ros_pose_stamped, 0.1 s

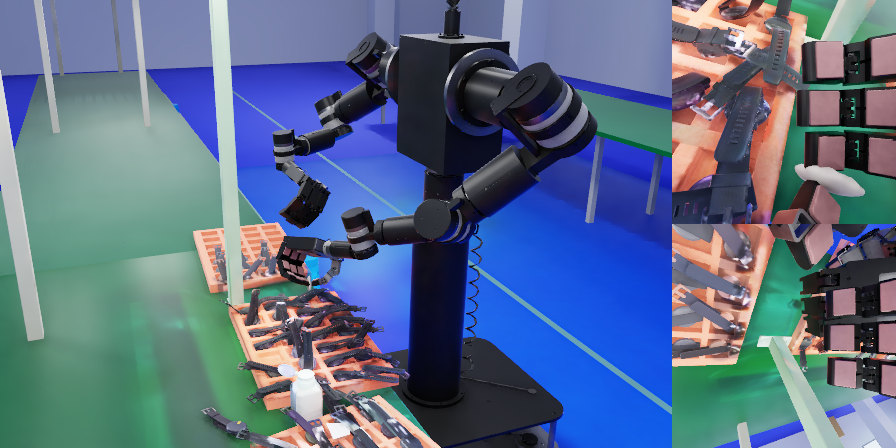R 345 -282 203, -37 55 -75, 69 70 17, 45, tips -26 92 160, -31 136 163, -36 158 141, -33 178 115. L 379 -159 43, -31 -49 -81, -92 37 13, 8, tips -18 -100 156, -32 -108 130, -40 -124 104, -38 -142 78. Camera 940 1680 945, -32 -88 -34, -94 34 0
right_pose: {position: {x: 0.3453, y: -0.2823, z: 0.2029}, orientation: {x: -0.328, y: -0.876, z: -0.207, w: 0.286}}
right_gripper: {position: 0.0447}
right_thumb: {thumb_x: -0.0256, thumb_y: 0.0917, thumb_z: 0.1602}
right_index: {index_x: -0.0308, index_y: 0.1356, index_z: 0.1635}
right_middle: {middle_x: -0.0357, middle_y: 0.1582, middle_z: 0.1406}
right_ring: {ring_x: -0.0331, ring_y: 0.1782, ring_z: 0.1148}
left_pose: {position: {x: 0.3793, y: -0.1587, z: 0.0429}, orientation: {x: 0.550, y: -0.777, z: 0.117, w: 0.283}}
left_gripper: {position: 0.0082}
left_thumb: {thumb_x: -0.0183, thumb_y: -0.0998, thumb_z: 0.1563}
left_index: {index_x: -0.0317, index_y: -0.1080, index_z: 0.1295}
left_middle: {middle_x: -0.0400, middle_y: -0.1241, middle_z: 0.1036}
left_ring: {ring_x: -0.0381, ring_y: -0.1418, ring_z: 0.0779}

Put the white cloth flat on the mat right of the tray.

right_pose: {position: {x: 0.3452, y: -0.2825, z: 0.2029}, orientation: {x: -0.328, y: -0.876, z: -0.207, w: 0.286}}
right_gripper: {position: 0.0439}
right_thumb: {thumb_x: -0.0258, thumb_y: 0.0916, thumb_z: 0.1603}
right_middle: {middle_x: -0.0353, middle_y: 0.1589, middle_z: 0.1411}
left_pose: {position: {x: 0.3794, y: -0.1587, z: 0.0409}, orientation: {x: 0.550, y: -0.777, z: 0.117, w: 0.283}}
left_gripper: {position: 0.0072}
left_thumb: {thumb_x: -0.0183, thumb_y: -0.0997, thumb_z: 0.1565}
left_index: {index_x: -0.0314, index_y: -0.1086, index_z: 0.1300}
left_middle: {middle_x: -0.0401, middle_y: -0.1236, middle_z: 0.1033}
left_ring: {ring_x: -0.0381, ring_y: -0.1413, ring_z: 0.0775}
